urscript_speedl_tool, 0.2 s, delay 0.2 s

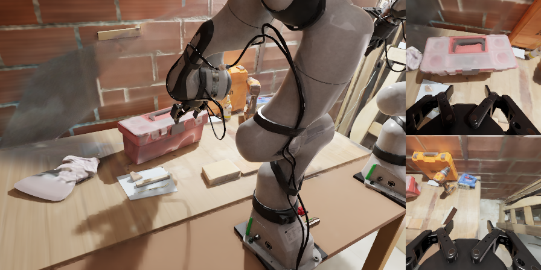R 654 242 1148, -23 87 43, 89 1 46, 90. L -68 447 953, -28 87 40, 81 -1 58, 84. Camera 633, 0 48 88, 100 0 0

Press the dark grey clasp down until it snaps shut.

halt
